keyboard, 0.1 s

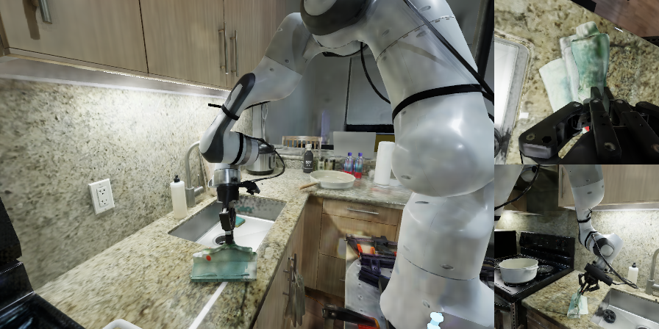R -62 383 572, 5 89 -46, -13 -45 -88, 9. Camera 488, 0 24 97, 100 2 0

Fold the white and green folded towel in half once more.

> d1 f4 w3 k1 x9
